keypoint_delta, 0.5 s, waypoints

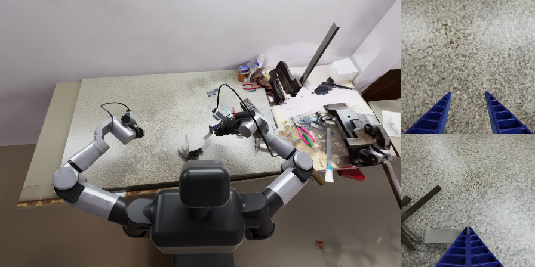R 56 1029 578, -65 67 36, 55 9 83, 2. L -362 1017 525, -5 91 42, 99 0 12, 50. Camera 1120, -1 88 47, 100 1 0

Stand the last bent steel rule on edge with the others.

R459476489534534486540546459 L500500500504500501495500500
